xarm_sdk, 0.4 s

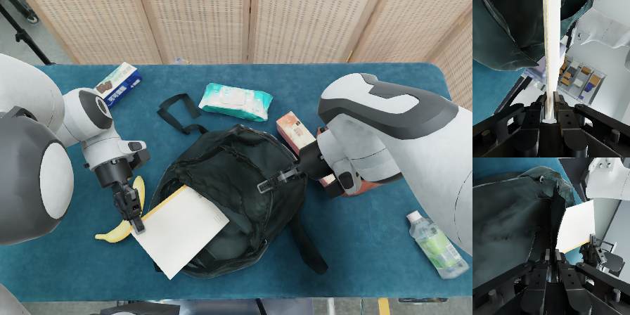R 370 -58 168, -29 72 -63, -47 46 75, 6. L 261 229 128, -82 -49 -29, 2 -54 84, 8. Camera 165 -9 841, 37 4 -93, 9 -100 0
right.set_servo_cartesian([370.0, -57.8, 167.7, 129.7, 11.6, -148.5])
right.set_gripper_position(57)
left.set_servo_cartesian([261.1, 228.9, 127.9, 109.2, 26.9, -50.2])
left.set_gripper_position(77)

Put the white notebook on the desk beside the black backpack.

right.set_servo_cartesian([370.4, -57.9, 167.9, 129.8, 11.6, -148.4])
right.set_gripper_position(3)
left.set_servo_cartesian([258.9, 289.6, 155.3, 106.4, 25.2, -54.2])
left.set_gripper_position(2)
